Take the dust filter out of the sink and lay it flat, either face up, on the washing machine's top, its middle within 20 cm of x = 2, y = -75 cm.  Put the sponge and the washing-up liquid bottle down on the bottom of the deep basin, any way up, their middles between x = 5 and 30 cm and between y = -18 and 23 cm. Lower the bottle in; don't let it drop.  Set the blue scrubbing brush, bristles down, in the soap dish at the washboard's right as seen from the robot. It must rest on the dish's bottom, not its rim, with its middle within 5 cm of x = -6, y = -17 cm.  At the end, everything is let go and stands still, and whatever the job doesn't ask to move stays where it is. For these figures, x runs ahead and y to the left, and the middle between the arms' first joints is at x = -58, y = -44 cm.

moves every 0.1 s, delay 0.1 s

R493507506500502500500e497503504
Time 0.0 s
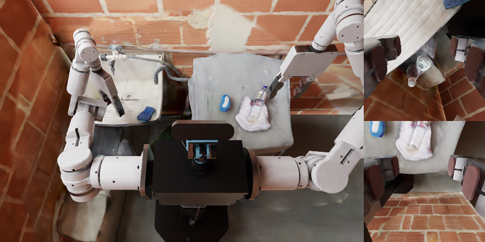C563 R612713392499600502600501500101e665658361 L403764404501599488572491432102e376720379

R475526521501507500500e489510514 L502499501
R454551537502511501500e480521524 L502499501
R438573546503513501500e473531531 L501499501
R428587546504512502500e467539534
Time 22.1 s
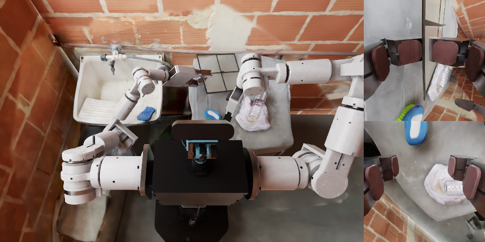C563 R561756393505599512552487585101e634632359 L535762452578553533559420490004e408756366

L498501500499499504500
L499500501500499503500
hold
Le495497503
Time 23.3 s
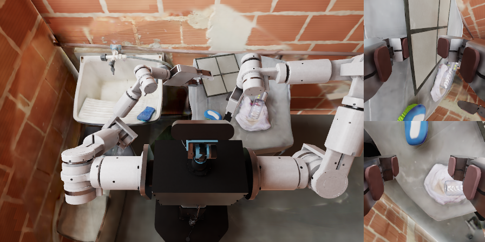C563 R561756393505599512552487585101e634632359 L534763452574558534563423491060e408753369

L500500500500500500540
L500501500500500500522
L500500500500500500506
hold
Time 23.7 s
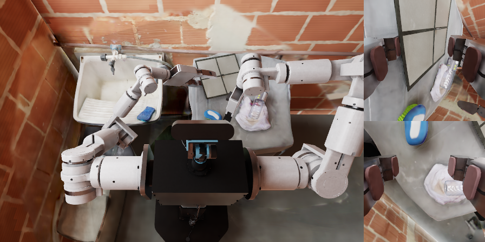C563 R561756393505599512552487585101e634632359 L534763452574558534563423491101e408753369

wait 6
L490503498e492503497
L472509495e479509491
L468510494e476511489
L482506498e487505494
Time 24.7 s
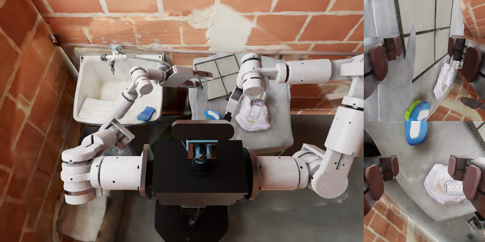C563 R561756393505599512552487585101e634632359 L527765451574558534564423491101e404754368

L496502500
hold
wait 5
R501498507500504502500e504503502
R505493526500516505500e511511506
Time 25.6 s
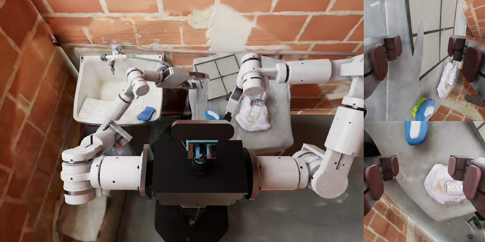C563 R561756393504599511553488584101e635634360 L524766450574558534564423491101e401756366

R514488550500531507500e519521512
R531489567499544509500e525530516
R554496572496553509500e531536515
R576506566494557507500e533539513
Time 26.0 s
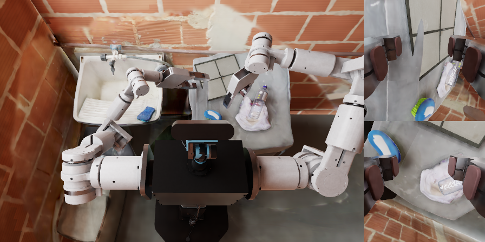C563 R570752415499599510588496548101e642642363 L524766450574558534564423491101e401756366

R590517552492557504500e532539510
R591523533492551502500e528535506
R577524516492541501500e523528502
R549516506495525500500e514518501
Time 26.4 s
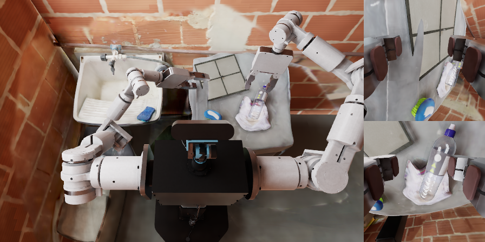C563 R606758434499600501596501472101e653656367 L524766450574558534564423491101e401756366

R519507502498509500500e506507500
R503502500
hold
hold
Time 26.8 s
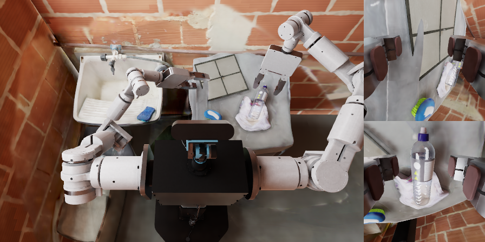C563 R615761435499600497590500457101e657661367 L524766450574558534564423491101e401756366

hold
R500515501e503506501
R498544501e507518503
R498551498e509521504
R500528496e505511501
R500506498
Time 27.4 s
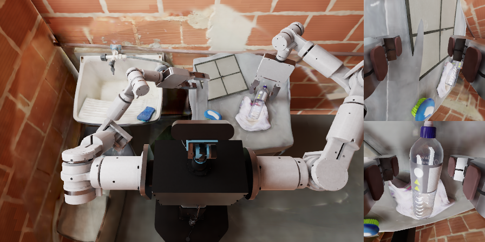C563 R614775435499600497591500458101e658665369 L524766450574558534564423491101e401756366

hold
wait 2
R501500500500501500495
R500500500500500500495
R500500500500500500489
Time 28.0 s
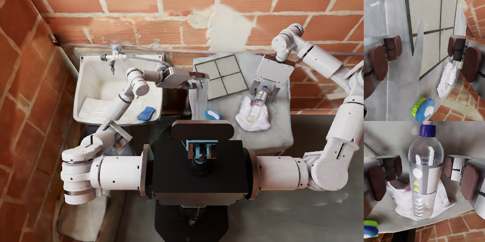C563 R614776435499600497591500458093e659666369 L524766450574558534564423491101e401756366

R500500500500500500489
R500500500500500500489
R500500500500500500489
R500500500500500500489
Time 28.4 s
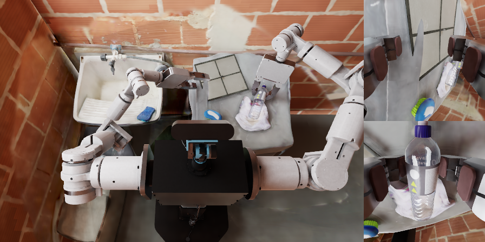C563 R614776435499600497591500458060e659666369 L524766450574558534564423491101e401756366

R500500500500500500489
R500500500500500500489
R500500500500500500489
R500500500500500500489
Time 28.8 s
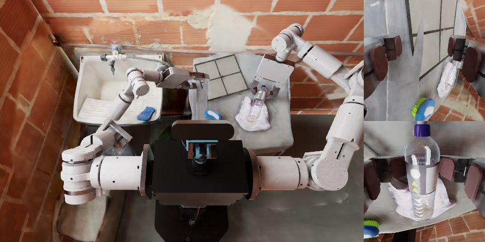C563 R613776435499600498591500458036e659666369 L524766450574558534564423491101e401756366

R500500500500500500489
R500500500500500500489
R500500500500500500495
R500500500500500500495
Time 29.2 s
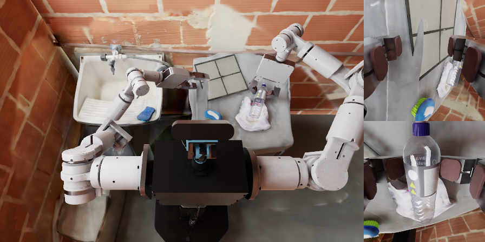C563 R613776435499600498591500458028e659665369 L524766450574558534564423491101e401756366

R500494500500500500495
R500488500500500500505
R500486500
R500486500
R500485500
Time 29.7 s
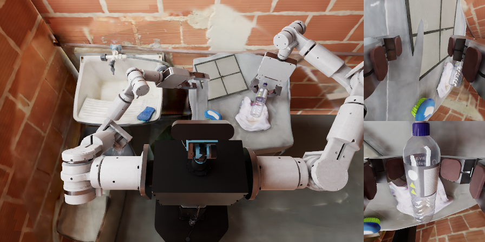C563 R614772435499600498590500457028e659664368 L524766450574558534564423491101e401756366

R499485501
R499486501
R500489501
R500494500
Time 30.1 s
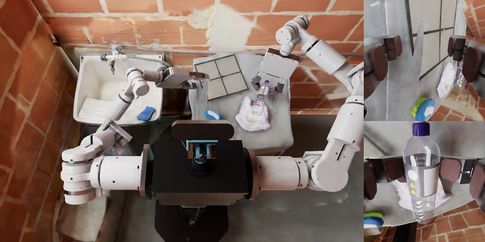C563 R615766435499600498590500457028e658662368 L524766450574558534564423491101e401756366

hold
hold
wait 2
R481499507502496503500e496502503
R433495523506485511500e486508512
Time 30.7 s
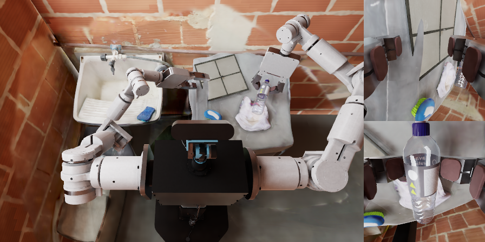C563 R612764436497600499591502459028e655663369 L524766450574558534564423491101e401756366

R381487535510475520500e473515520
R355478535512471524500e466519524
R366472525512474522500e468519521
R409478512508483515500e479513513
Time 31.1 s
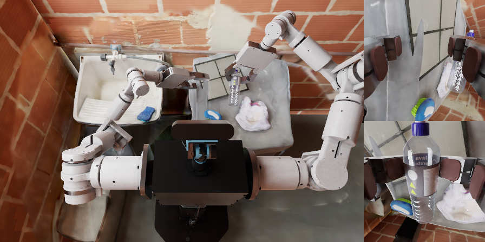C563 R566757449469595508595531494028e648667375 L524766450574558534564423491101e401756366

R463490503503493507500e492506505
R493499500
hold
hold
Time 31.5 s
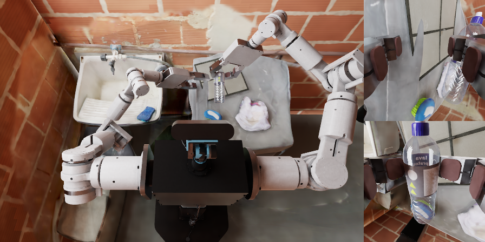C563 R548754451459591508591540506028e642670378 L524766450574558534564423491101e401755367

hold
L499497496499500501500e501494505
L498490487496500505500e503481516
L493483479494500510500e506465528
L486477478495499513500e508456532
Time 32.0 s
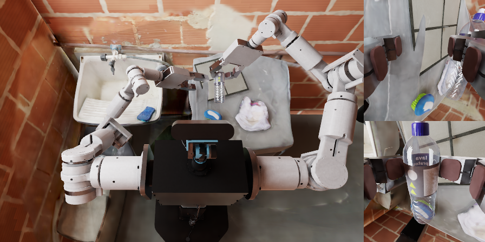C563 R548754451459591508591540506028e642670378 L523764446571564531568427495101e401751370

L482478482497497513500e508457527
L487484489499498509500e505470517
L495492496500499503500e502487507
L499497500
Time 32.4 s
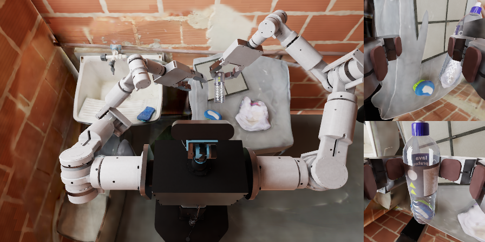C563 R548754451459591508591540506028e642670378 L518757440560574530578437500101e404736380

hold
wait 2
L524488492504504503500e517485508
L566466475511510507500e548458518
L575459469514511508500e554451517
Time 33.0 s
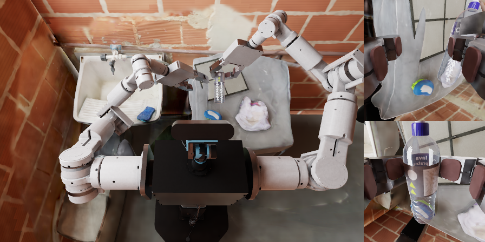C563 R548754451459591508591540506028e642670378 L529751436558575532581442492101e410731382

L540477482508506504500e529472508
L508495497
hold
hold
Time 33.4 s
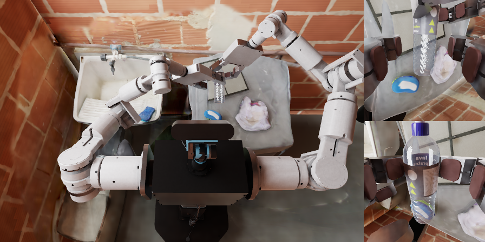C563 R548754451459591508591540506028e642670378 L540745431557575534582445483101e420722385

hold
L509511505500501499500e500507498
L526533513502502498500e500519494
L527541514502503498500e500522493
L512525505e500512496
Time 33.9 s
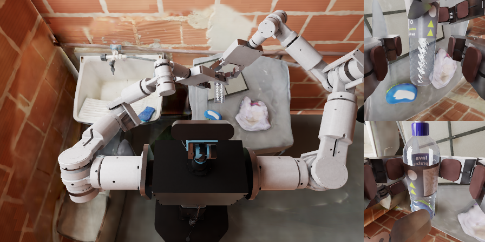C563 R548754451459591508591540506028e642670378 L548755434560573533580443479101e420726384

L502507501
hold
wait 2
L500500500500500500493
L500500500500500500493
